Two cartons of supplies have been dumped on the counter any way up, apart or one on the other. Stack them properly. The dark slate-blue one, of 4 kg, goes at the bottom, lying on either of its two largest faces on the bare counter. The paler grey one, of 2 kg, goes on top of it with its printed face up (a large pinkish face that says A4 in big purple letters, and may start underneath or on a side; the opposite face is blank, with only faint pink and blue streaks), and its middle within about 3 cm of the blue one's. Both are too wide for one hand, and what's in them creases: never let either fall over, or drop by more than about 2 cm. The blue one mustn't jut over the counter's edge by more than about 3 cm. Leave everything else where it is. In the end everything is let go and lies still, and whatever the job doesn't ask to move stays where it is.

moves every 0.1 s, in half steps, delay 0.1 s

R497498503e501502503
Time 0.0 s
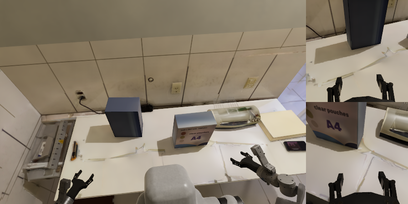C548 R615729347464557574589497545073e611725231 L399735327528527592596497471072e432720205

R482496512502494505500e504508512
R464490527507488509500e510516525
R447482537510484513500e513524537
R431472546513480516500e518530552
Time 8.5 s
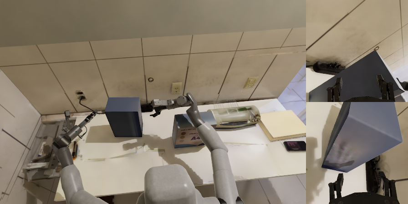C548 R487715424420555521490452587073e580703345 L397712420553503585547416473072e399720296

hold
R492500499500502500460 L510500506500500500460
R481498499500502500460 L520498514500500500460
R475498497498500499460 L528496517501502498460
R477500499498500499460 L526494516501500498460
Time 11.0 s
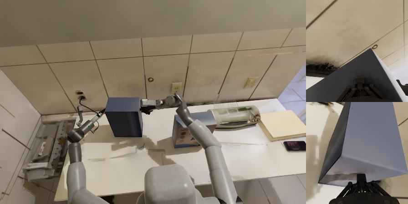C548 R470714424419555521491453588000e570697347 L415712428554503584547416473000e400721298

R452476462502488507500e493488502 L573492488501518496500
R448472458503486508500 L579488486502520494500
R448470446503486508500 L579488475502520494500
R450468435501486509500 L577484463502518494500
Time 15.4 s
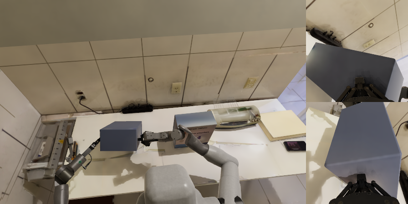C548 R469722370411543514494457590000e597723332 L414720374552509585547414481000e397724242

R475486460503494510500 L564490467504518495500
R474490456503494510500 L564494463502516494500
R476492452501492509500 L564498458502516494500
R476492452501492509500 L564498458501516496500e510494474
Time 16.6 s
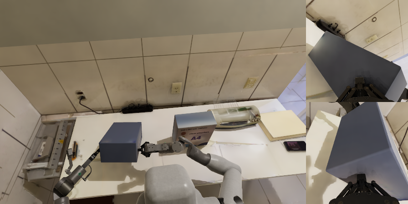C548 R468731357409539512495459591000e601730324 L414729362551511586548414483000e405725230

R475494458500494511500 L560500468502516494500
R474486466503494510500 L561492476502516494500
R474486466503494510500 L559494476503516493500
R475490465502494511500 L560498474505516493500
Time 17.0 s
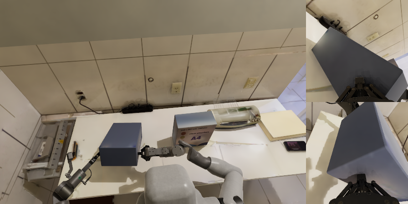C548 R468735353408538512495460591000e602732320 L414733358551512585548414483000e407724227

R475494460502492511500 L558502471503514493500e507490483
R474494462502494511500 L558502473503514493500e505488483
R474494462500494511500 L558504473503514493500
R474492462500494511500 L557502475503514493500
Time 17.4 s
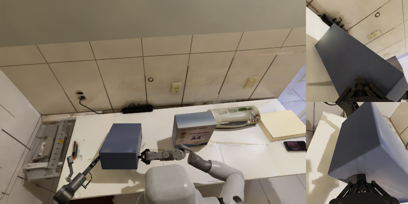C548 R468739349407536511495460592000e604734317 L414737354550512586548414484000e408723224

R474484468503494510500 L557494481503514493500
R473486470502494511500 L557496481504514491500
R472488468502494511500 L555500481504514491500
R473492466500494511500 L556506479502514490500
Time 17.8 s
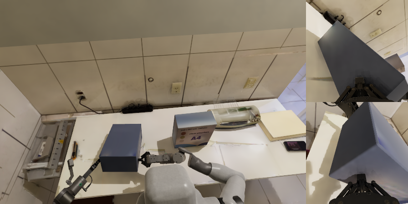C548 R468743347407535510495461592000e605735315 L414741351550513585548414484000e410723222

R473492466501494513500 L556506479503512493500
R473492466501494513500 L553506480503512493500
R473492466499494513500 L553506480501512492500
R472482472502496511500 L553498484504514491500
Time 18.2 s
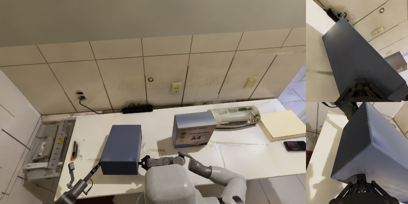C548 R468748343406533510496461592000e606737312 L413746348550514586549414486000e412723220

R472484472502496511500 L555498485504512491500
R472484472501494513500 L553502486504512491500
R470488471499494513500 L553506484504512491500
R470488471501494513500 L553508484504512491500
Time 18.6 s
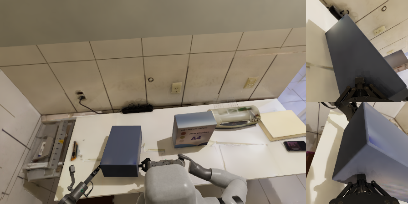C548 R468752341406532509496462592000e607738309 L413751346549514586549414486000e413723219

R470488471501494513500 L553508484503512493500
R470488473501496513500 L553508486501512492500
R471480476501496513500 L552502488504512491500
R470480478499496513500 L552502488504510491500
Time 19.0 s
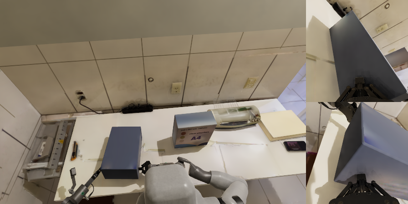C548 R468758338405531509496462593000e607739307 L413756344549515586549414487000e414723218

R470482478501496515500 L551504490504510491500
R470482478501496515500 L551506490504512491500
R467482479501496515500 L551508490504512491500
R467480479502496516500 L551506490504512491500
